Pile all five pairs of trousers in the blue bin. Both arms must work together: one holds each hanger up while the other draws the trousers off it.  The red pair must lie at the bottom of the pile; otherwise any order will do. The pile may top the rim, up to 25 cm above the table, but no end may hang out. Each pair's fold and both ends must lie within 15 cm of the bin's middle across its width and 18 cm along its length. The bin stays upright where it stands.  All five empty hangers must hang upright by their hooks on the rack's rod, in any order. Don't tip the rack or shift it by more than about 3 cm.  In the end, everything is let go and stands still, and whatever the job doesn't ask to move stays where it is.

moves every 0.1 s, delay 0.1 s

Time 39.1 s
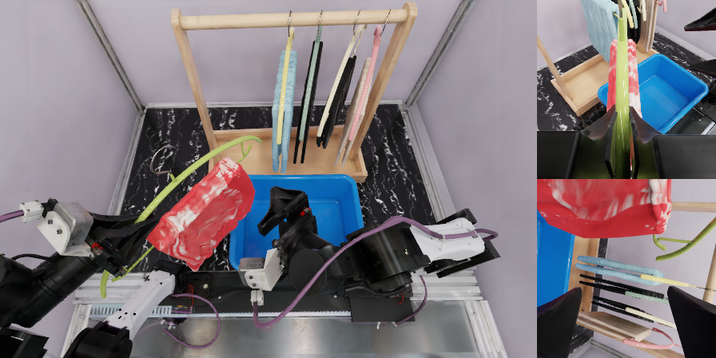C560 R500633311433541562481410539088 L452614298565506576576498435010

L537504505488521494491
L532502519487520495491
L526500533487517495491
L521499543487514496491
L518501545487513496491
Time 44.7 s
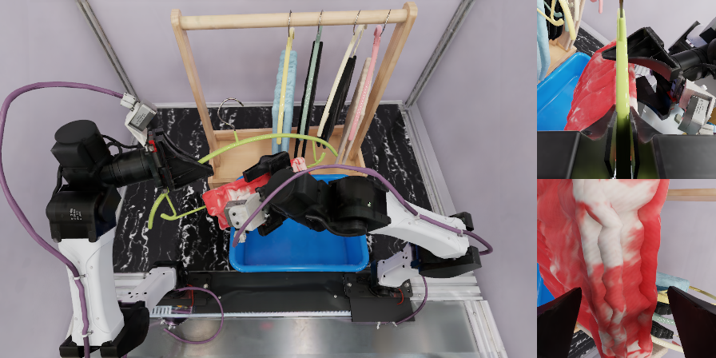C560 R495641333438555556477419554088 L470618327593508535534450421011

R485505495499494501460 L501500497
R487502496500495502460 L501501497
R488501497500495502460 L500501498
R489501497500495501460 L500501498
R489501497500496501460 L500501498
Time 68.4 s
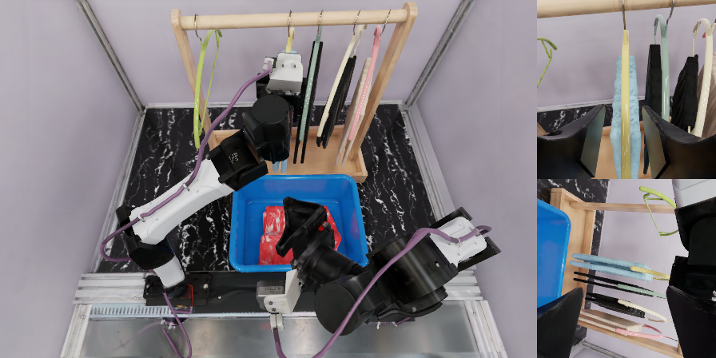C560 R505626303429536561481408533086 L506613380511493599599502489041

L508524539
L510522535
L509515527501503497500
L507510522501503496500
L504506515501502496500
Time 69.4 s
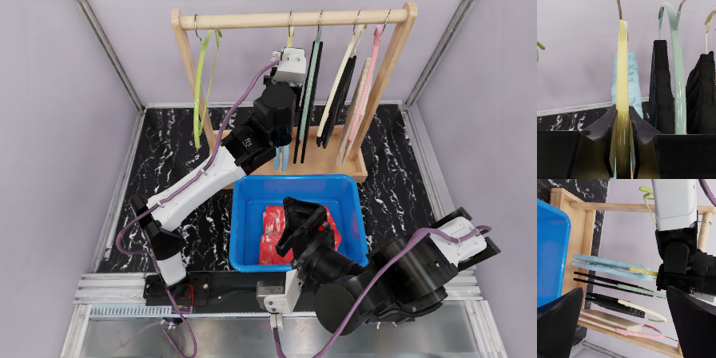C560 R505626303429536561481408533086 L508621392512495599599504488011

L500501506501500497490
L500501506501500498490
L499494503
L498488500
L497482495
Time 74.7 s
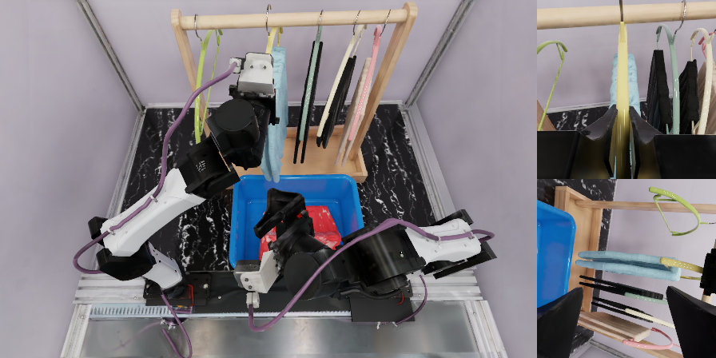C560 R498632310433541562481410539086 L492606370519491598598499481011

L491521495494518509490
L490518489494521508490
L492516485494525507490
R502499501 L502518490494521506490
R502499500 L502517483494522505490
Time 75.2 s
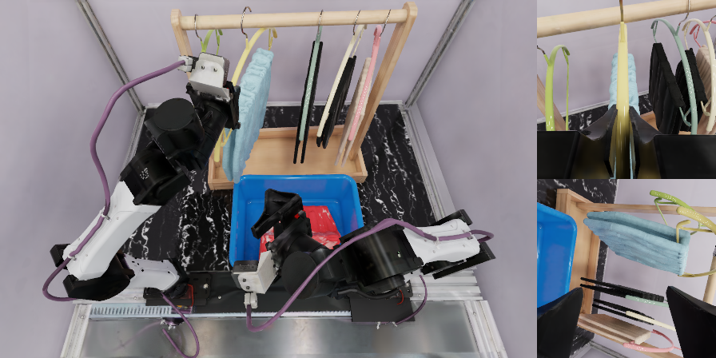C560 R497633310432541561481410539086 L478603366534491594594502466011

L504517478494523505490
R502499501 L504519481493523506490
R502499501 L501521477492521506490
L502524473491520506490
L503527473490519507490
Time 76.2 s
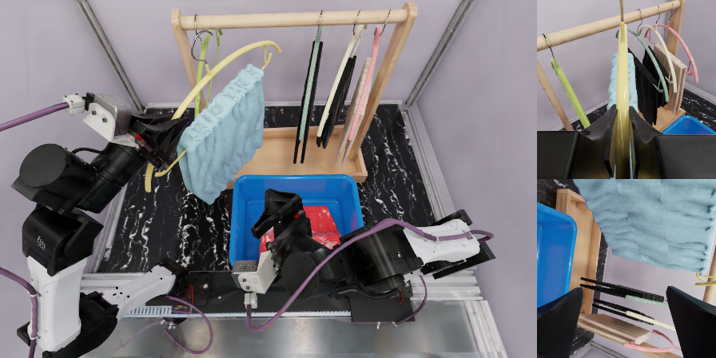C560 R497633310432541561481410539086 L460597336561483577579507439011

L504541479482510508490
L502538477483508507490
L501537476484507506490
L500536475484507505490
L502538478483505505490
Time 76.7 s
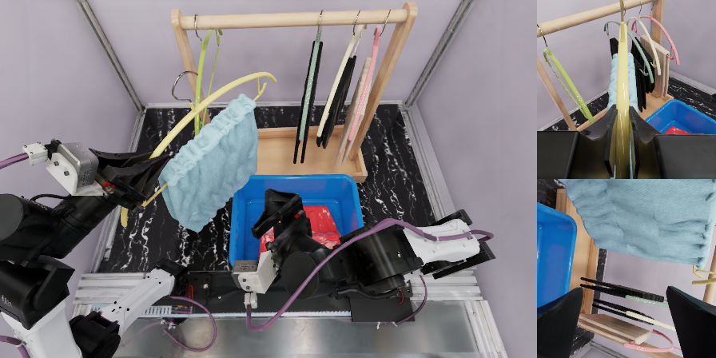C560 R497633310432541561481410539086 L453599318565482574576509435011

L503539480482504506490
L504541480482505506490
L507537492481506505490
L508538491481507505490
L509538491480506505490
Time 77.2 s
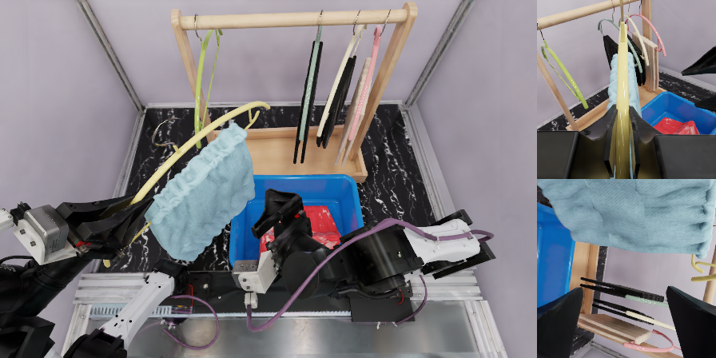C560 R498633310432541561481410539086 L450603302567480572574511434011

L508540486480505505490
L508536493480504504490
L519536498478510504490
L531536505475516504490
L537532529472517505490
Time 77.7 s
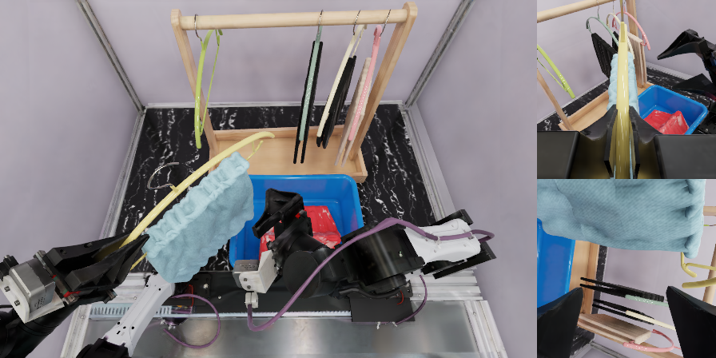C560 R498632310432541561481410539086 L451607288572480567569513429011

L536528548471516505490
L534522563470515504490
L527517563473511504490
L526515570474509503490
L525516572475508503490
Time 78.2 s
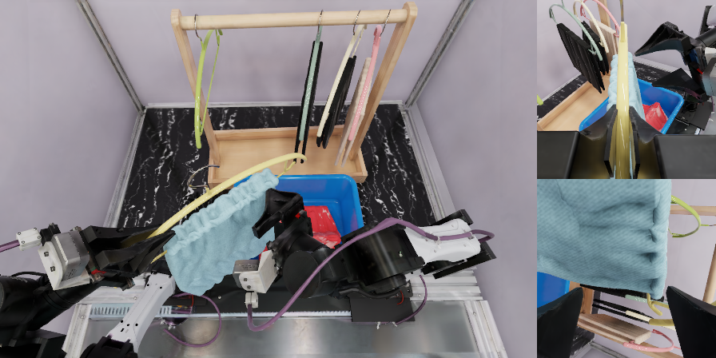C560 R498632310432541561481410539086 L460609296581490557558507419011

L525517573475509502490
L521518564476508502490
L522521564475509501490
L523524564473509500490
L525526563473510500490
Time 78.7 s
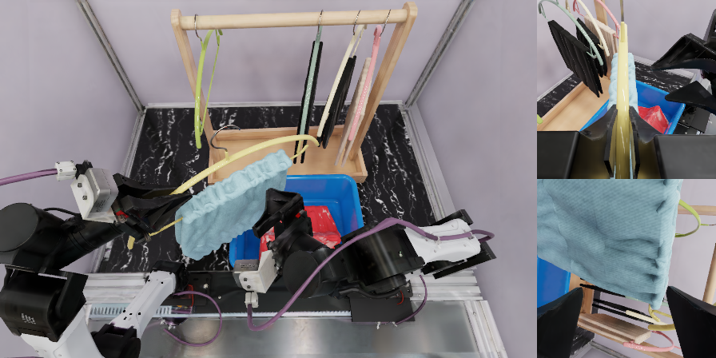C560 R498632310432541562481410539086 L466607310586494550550502414011

L522527561474506500490
L522530558472506499490
L521531550471506497490
L520530543471506496490
L519529540472506496490
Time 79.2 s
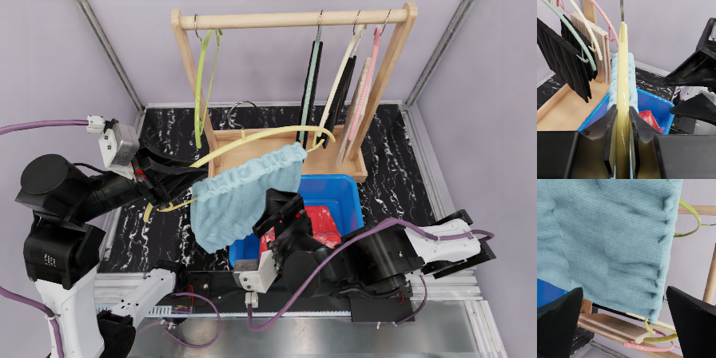C560 R498632310432541562481410539086 L471608322589495545545490411011

L516528535474505497490
L515531529471505495490
L515534524467505493490
L513535523467504494490
L511533520468503494490
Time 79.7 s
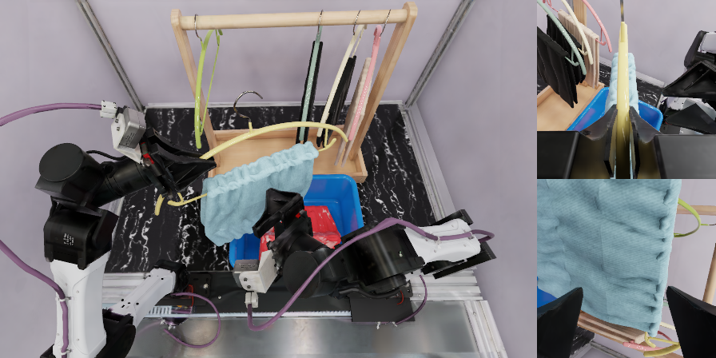C560 R498632310432541562481410539086 L473610325591492541539476411011

L509529516471502495490
L508530515471502495490
L508531519472501497490
L509531524473501499490
L509531527474501501490
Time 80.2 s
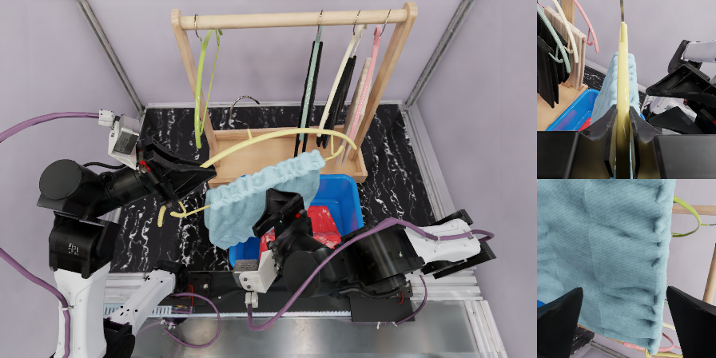C560 R498632310432541562481410539086 L473609320591487540535470411011

L509533531474501502490
L509534531475501502490
L509534532475501503490
L508532531477500503490
L506526524481500503490
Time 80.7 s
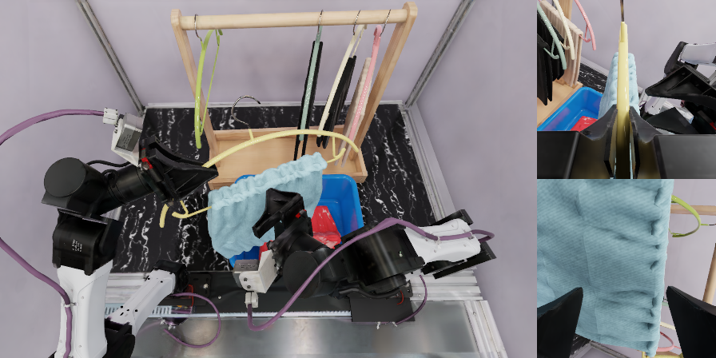C560 R498632310432541562481410539086 L474612325591490540533461414011

L504521513485499502490
L501513502491499501490
L499506496495499501490
L499501492
L500499493
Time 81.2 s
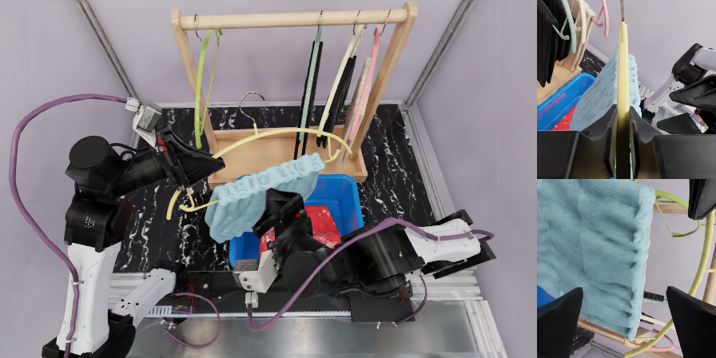C560 R498632310432541562481410539086 L475618330590498543537450422011

L501497495
L501496497
L501496498
L500496499
L500495499
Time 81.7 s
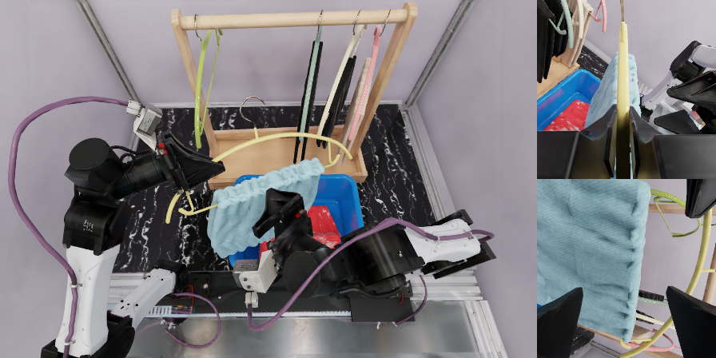C560 R498633310432541562481410539086 L475618329590499543536449422011

L500496500
L500497500
hold
hold
hold
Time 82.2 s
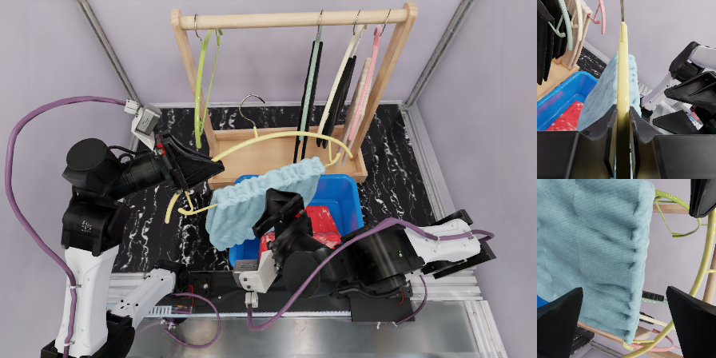C560 R498633310432541562481410539086 L475617329590498543536450421011

hold
hold
hold
hold
hold
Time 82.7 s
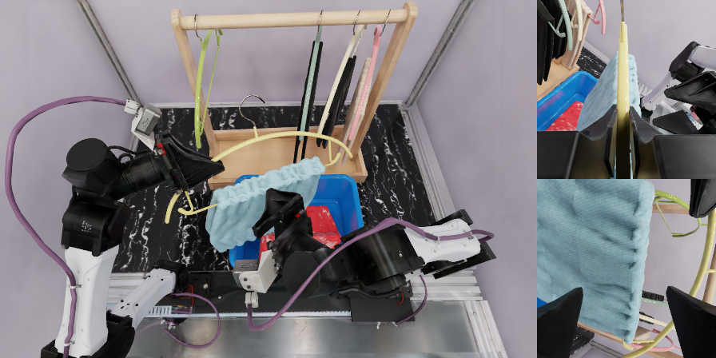C560 R498633310433541562481410539086 L475617329590498543536450421011

hold
hold
hold
hold
hold
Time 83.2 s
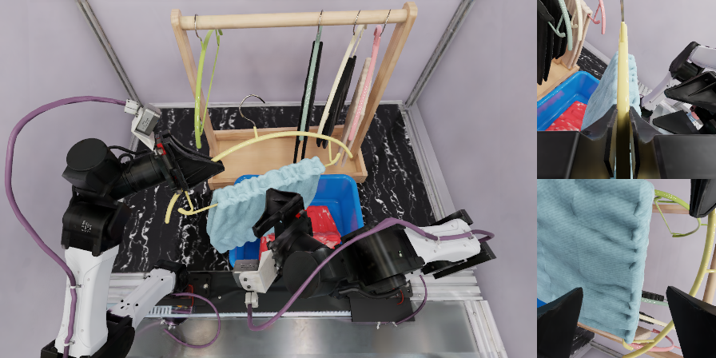C560 R498633310433541562481410539086 L475617329590498543536450421011

hold
hold
hold
hold
hold
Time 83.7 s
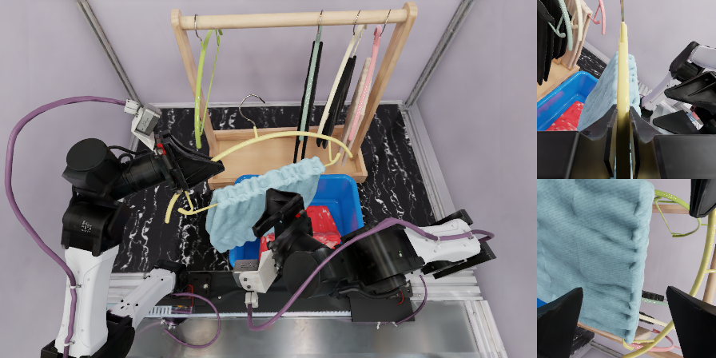C560 R498633310433541562481410539086 L475617329590498543536450421011

hold
hold
hold
hold
R499502510496500500500
R498503521492499500500
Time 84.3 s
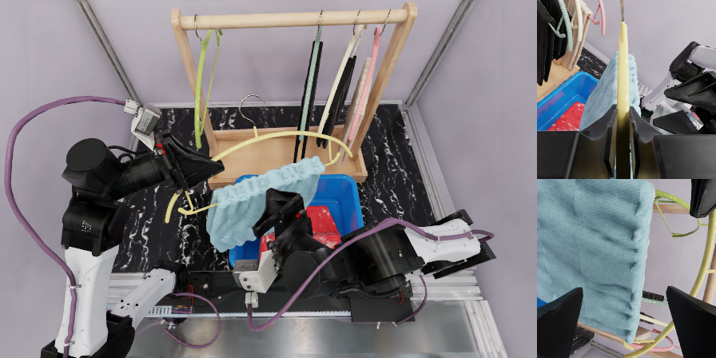C560 R498633311433541562481410539086 L475617329590498543536450421011

R496507530489499500500
R493508530487496501500
R488510526488493502500
R483511523490491503500
R480512519492490503500
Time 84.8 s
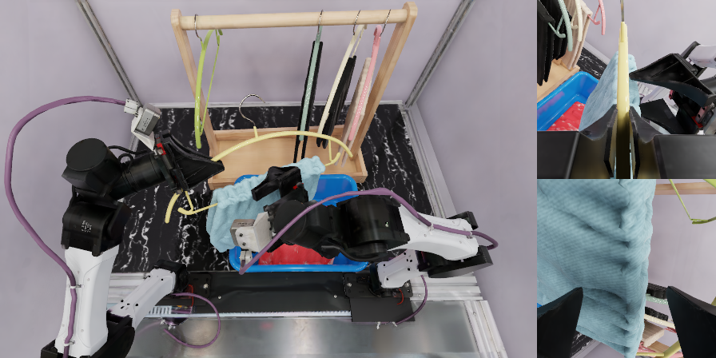C560 R499638327439551561482416552086 L475617329590498543536451421011

R478511515494490503500
R478508510496490504500
R478506507497491504500
R480501502499492504500
R484494499500493505500
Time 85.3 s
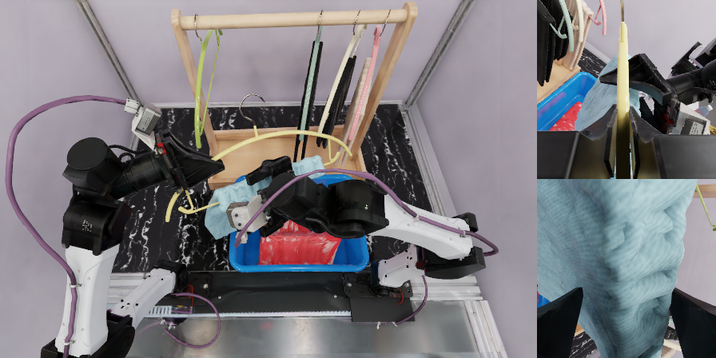C560 R495645334439556556479420556086 L475617329590498543536451421011

R485493497500493505460
R486493497500494505460
R487492497500495505460
R490495496500495503460
R491496496500495502460
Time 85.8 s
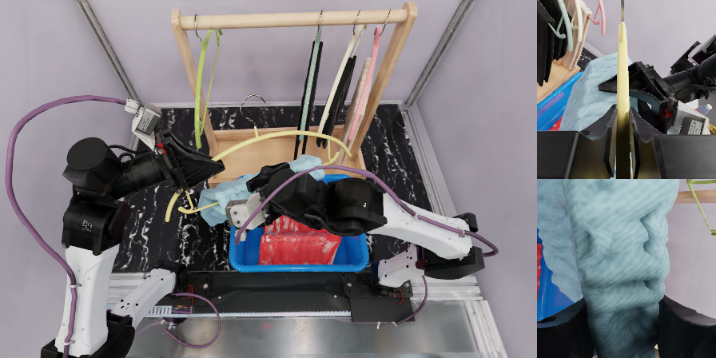C560 R494644334437554555480420556048 L475617329591498542536451420011

R491495496501496502460
R492495497501496502460
R495495494504497504490 L499504501493500497490
R496495491506498505490 L499507503486500494490
R498495488509499506490 L499511504479500491490
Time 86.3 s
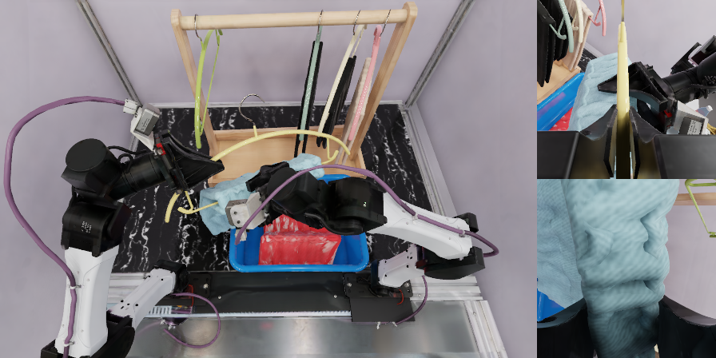C560 R494644334435553555480418554048 L475617329590497543536448422011

R501493486510500506490 L499514505476500490490
R505493487512501506490 L499515504475500489490
R511491489512503505460 L499515502475499489490
R513491490512503505460 L499514501477499490490
R513490490511503504460 L500513501479499491490
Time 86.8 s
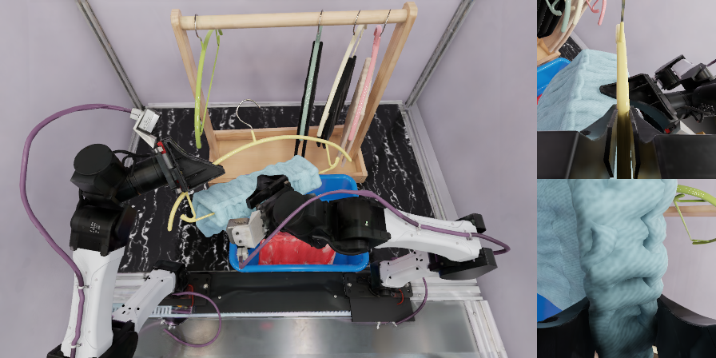C560 R492644328430542558484412545046 L475622329589498545528425440011

R513491491510503504490 L500513502480499492490
R514492491509503503490 L500515503480499493490
R515492488510503503490 L500518501478499492490
R517491485511502503490 L501521500475498491490
R518491484509502502490 L501519501479498493490
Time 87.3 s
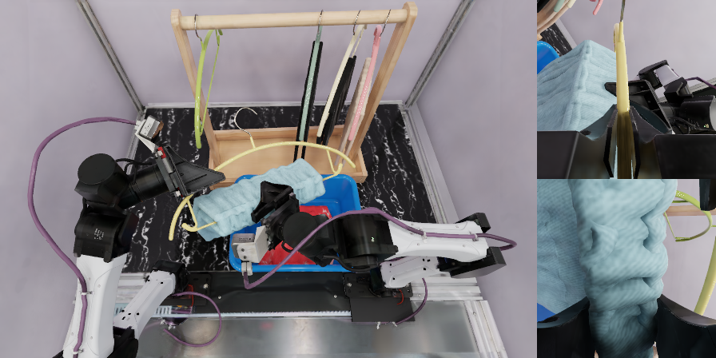C560 R494643323428532562489407535046 L475625326589498545520412457011

R518489483507501501490 L501515504484498495490
R522488476505501501490 L500511508490498498490
R527489467 L500513511492497500490
R527491468 L499513513495496501490
R531491465500499498490 L497514519497493502490
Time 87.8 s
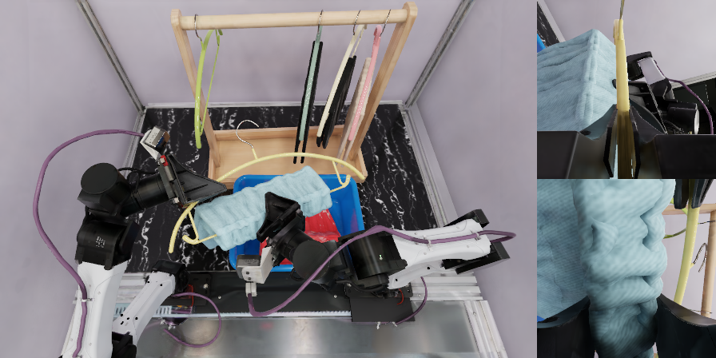C560 R496640313427524564492404528046 L476626319593498537512407466012

R534491464499500497490 L495516528497489502490
R536491467500501496490 L495516532497487502490
R536492472502503494490 L494518537498484502490
R537493479504504494490 L493520541499481502490
R533490493505504494490 L491533547503480504490
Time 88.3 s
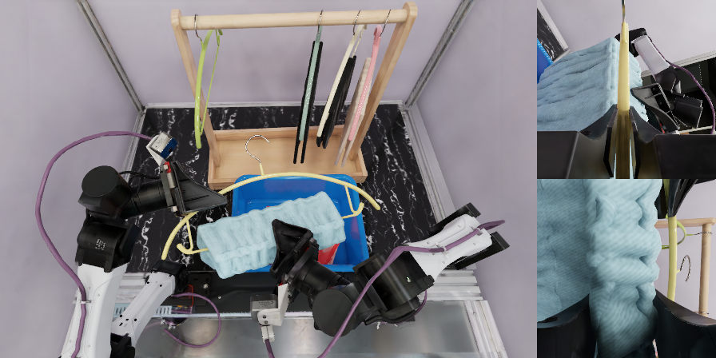C560 R500635297422526557492406532046 L477627316595498531509407465011

R526489505506504494490 L490546547506481505490
R519491512506504495490 L491543543505483505490
R515485512505502498490 L492549539509487508490
R513480512504501500490 L492551536514489509490
R513482512504501500490 L493543528512492508490
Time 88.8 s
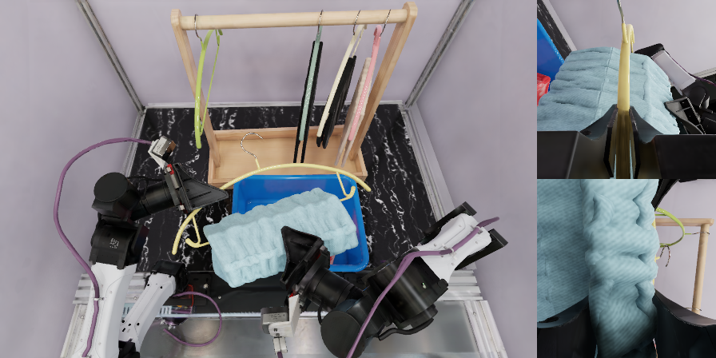C560 R503634296423529557485405528045 L475639325591497541516410459011

R514478512504501501490 L495541519516495509490
R514476511505501502490 L496536515520497510490
R514476511504501504490 L496534514517497509490
R516471509504501504490 L497530514516497510490
R518468506504501505490 L497523511516497510490
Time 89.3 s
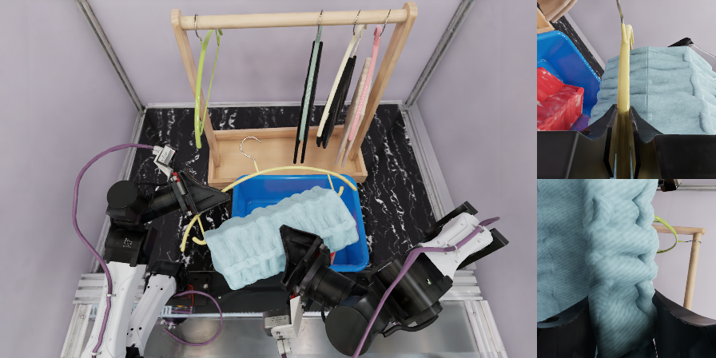C560 R503632296421529554481405524045 L475648328591496542522420444011

R518468505504501505490 L497520509515498510490
R518473503505501503490 L498520508512498509490
R518480504506503501490 L498519508509498508490
R518482505506504500490 L499519508507498507490
R518483505506505500490 L499518508505498506490
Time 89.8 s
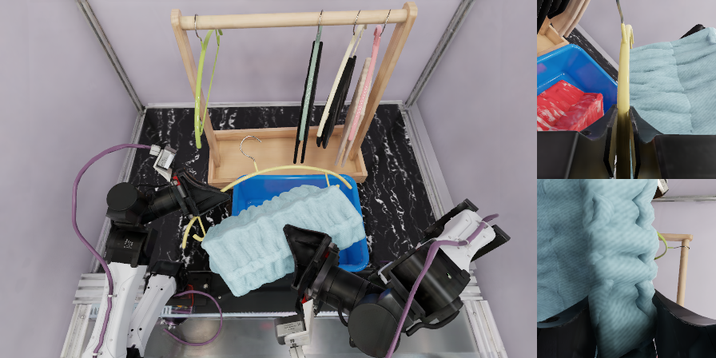C560 R504624292416526548484404523045 L474648329591494542528434430011

R517485507506506500490 L499518507504498506490
R518486508507506501490 L499518507503498506490
R519485509506507501490 L500518506503498506490
R518486512506508502490 L499518507501498505490
R518486515505509502490 L499518507500498505490
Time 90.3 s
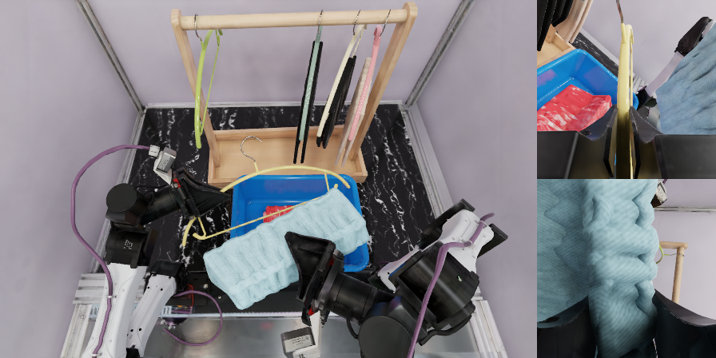C560 R505622289415527545481404521045 L474648328591493541529441425011

R517489517505510503490 L499518508498498504490
R516489517505509503490 L499518508497498504490
R516489516504509503490 L499518507496498503490
R515489516504509503490 L499517507496498503490
R515490515504509503490 L499515506495498502490
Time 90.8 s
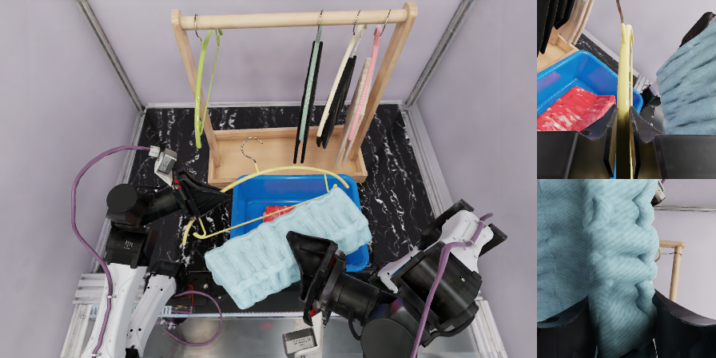C560 R506622290416526547481404519045 L474650329591494541531443424011

R513490513503508503490 L499510504496498502490
R510492510502506503490 L499505503497499501490
R507494507501504502490 L500502501
R503497504
R502499502 L500498499
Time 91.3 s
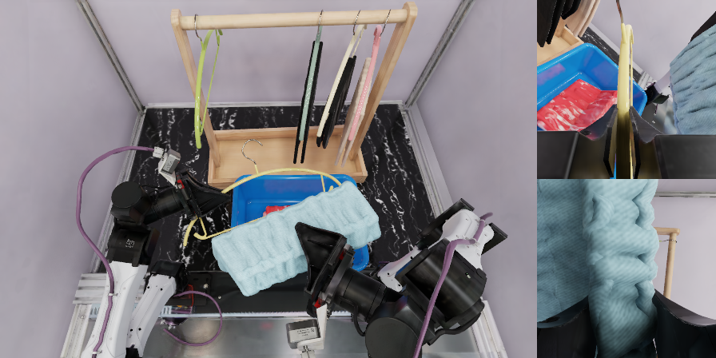C560 R509620293418523553485403518045 L474653331590498543533440427011

L500497499
L500497499
L501497498
L500497498
L500497499
L500497499
L500497499
L500497499
L500497499
L501497499
L500498499
L504486503505500503490
L508475507509499506490
L512463510514499510490
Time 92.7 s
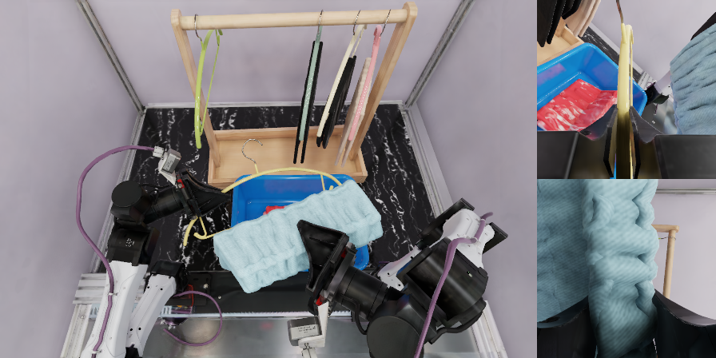C560 R509619293418522553485403518045 L475650331591498542533443425011

L513462513516497513490
L507479513512495511490
L502482509512492513490
L497481504512491514490
L490473492514490515490
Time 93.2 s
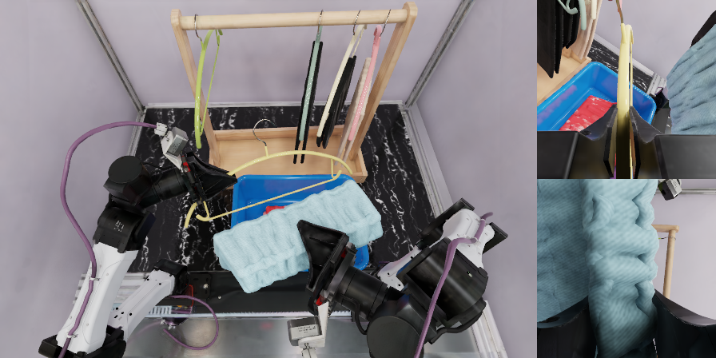C560 R509619293418522553485403518045 L480636334590502543540460417011

L482470483517489514490
L480485485512489512490
L475496482509489510490
L471501480506489509490
L470500478506490508490
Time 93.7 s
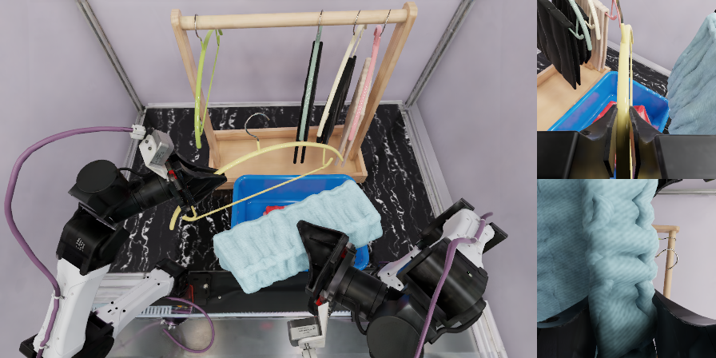C560 R509619293418523553485403518045 L474624325586501551550480416011

L468498473506491506490
L466499471506491505490
L465502470505491504490
R503509506500504502490 L463503470505491503490
R507518513499508503490 L463504471505491503490
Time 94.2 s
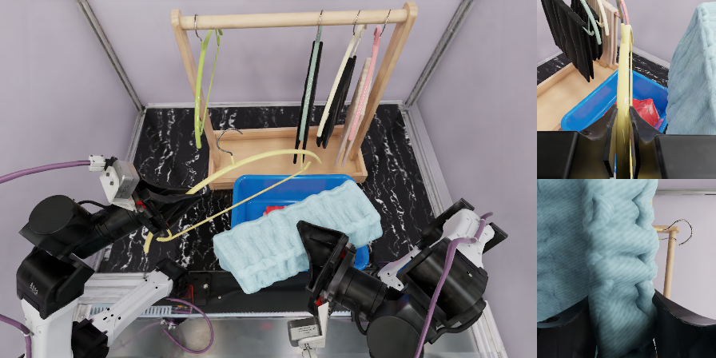C560 R509620293418523553485403518045 L462620312582497558557488419011

R511526519498512504490 L462506471505491503490
R510518519497512506490 L470507479503493503490
R511516523497514507490 L467505484504491503490
R512517526498515507490 L463504487505490503490
R514521529499517505490 L456501487506487503490
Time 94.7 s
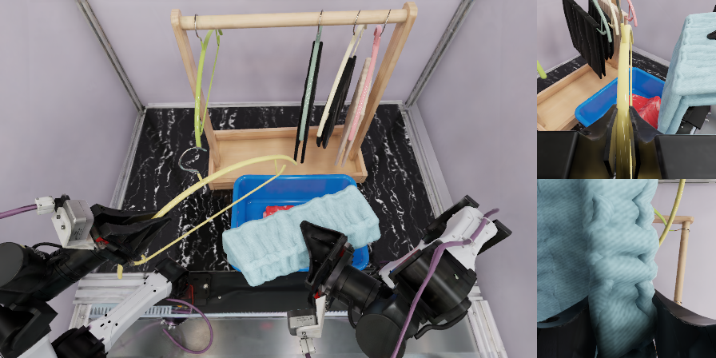C560 R512630298423524558486403522045 L451619302577493563563493423011

R511514523500514505490 L464501491505489503490
R510514524500513505490 L472497510504486503490
R510517526501513504490 L481495530503485504490
R512521531500514504490 L485492544502483505490
R510519532500512504490 L496489551501483505490
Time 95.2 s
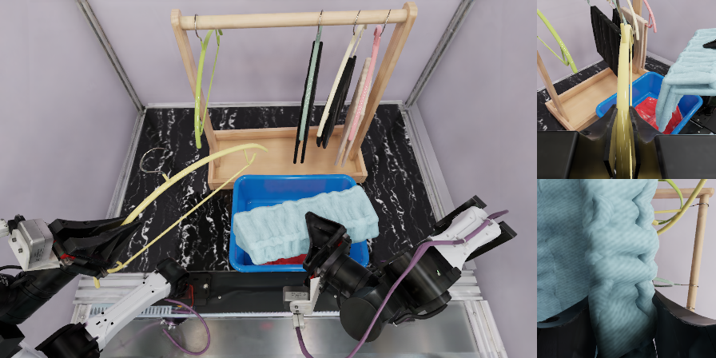C560 R516639307431525568489404524045 L440617302569489572572498431011

R507518530500510504490 L507486555501483505490
R504518528500507503490 L513483556502484504490
R499513519500504502490 L512486544502488502490
R496513522499502502490 L516488541503490501490
R494513526499502501490 L518489540503491501490
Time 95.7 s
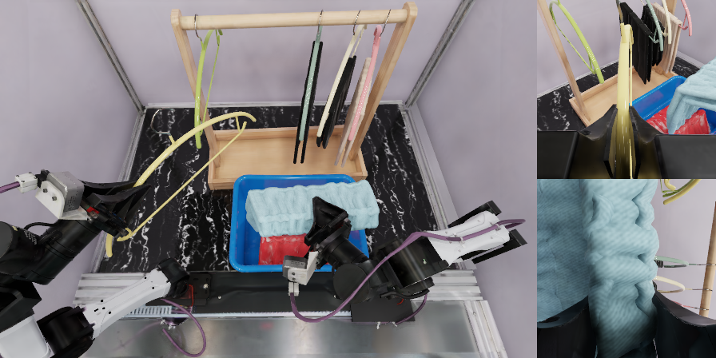C560 R520645318438523575495404526045 L444614319558494581581501442011

R495517534498502501490 L522488543503491501490
R495512526 L521489537503493501490
R492510527499498502490 L524492538502492501490
R490510530499497502490 L523494538502491501490
R490513537498498502490 L525493540503491500490
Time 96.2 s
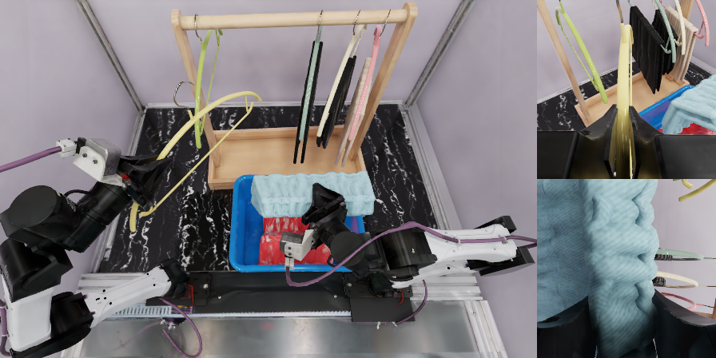C560 R522652331443526578495404529045 L452612331553495585585502447011

R491509530499498502490 L522494533503493500490
R487508526499495503490 L523496534503493500490
R485507525500494505490 L523497534503492500490
R486510531500495505490 L525496536503492499490
R489506526501496505490 L521497530503493499490
